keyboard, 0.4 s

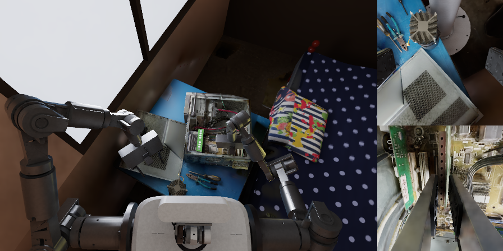R 281 1244 422, 23 97 -4, -97 23 12, 10. L -145 1006 260, 24 91 -33, -81 0 -59, 94. Camera 1339, 2 91 42, 100 -2 0

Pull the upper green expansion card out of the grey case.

R> a2 r15 w9 j2 x10
